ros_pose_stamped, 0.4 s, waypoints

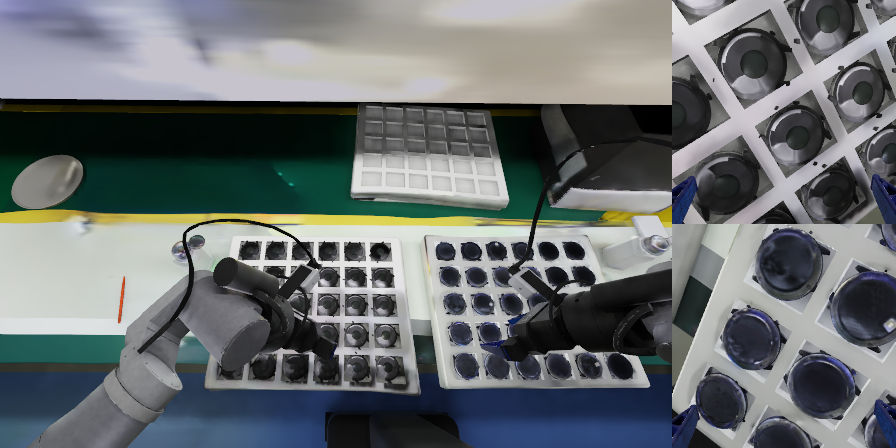R 219 -140 108, 6 39 -92, 49 -82 -31, 103. L 222 242 107, 7 -38 -92, -48 -83 30, 103. Camera 152 199 740, 44 -1 -90, 0 -100 1
right_pose: {position: {x: 0.2191, y: -0.1402, z: 0.1080}, orientation: {x: -0.950, y: -0.240, z: -0.078, w: 0.184}}
right_gripper: {position: 0.1034}
left_pose: {position: {x: 0.2220, y: 0.2422, z: 0.1074}, orientation: {x: 0.952, y: -0.235, z: 0.082, w: 0.177}}
left_gripper: {position: 0.1034}

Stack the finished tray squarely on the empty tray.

right_pose: {position: {x: 0.2207, y: -0.2031, z: 0.1073}, orientation: {x: -0.951, y: -0.236, z: -0.080, w: 0.182}}
right_gripper: {position: 0.1033}
left_pose: {position: {x: 0.2207, y: 0.1775, z: 0.1069}, orientation: {x: 0.951, y: -0.240, z: 0.082, w: 0.178}}
